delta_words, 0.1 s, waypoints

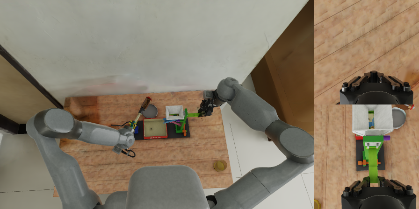R 242 1056 455, -25 97 -1, -4 0 100, 20. L -209 1185 312, -20 97 10, -88 -22 43, 16. Camera 1272, 0 90 44, 100 0 0

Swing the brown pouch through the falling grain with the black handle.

R right 4 up 1 near 1 tipaway 0 close 20 L right 1 cw 1 close 16
